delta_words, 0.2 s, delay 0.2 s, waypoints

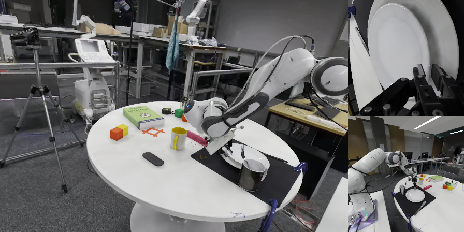R 332 522 850, 70 70 15, -68 72 -14, 17. Camera 560, 4 38 92, 99 -11 0

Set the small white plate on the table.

R right 8 down 3 tipaway 0 open 1
